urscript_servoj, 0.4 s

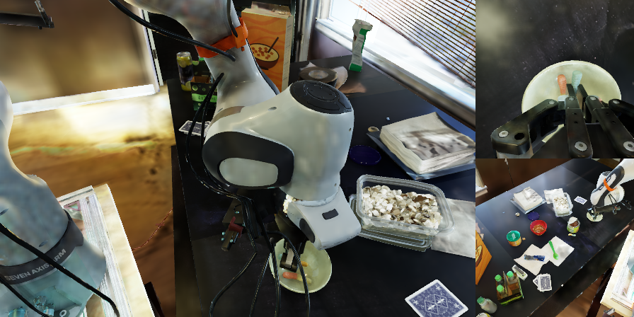R joints -7 12 -21 -150 12 161 16, 374 -210 60, 0 2 -100, 80 60 1, 7. Camera 148 -411 553, 39 66 -64, 85 -53 -3
servoj([-0.1153, 0.2131, -0.3663, -2.6248, 0.2121, 2.8142, 0.2779])
rq_move(234)

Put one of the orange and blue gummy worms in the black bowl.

servoj([-0.1439, 0.2874, -0.3372, -2.5798, 0.2493, 2.8454, 0.2426])
rq_move(255)
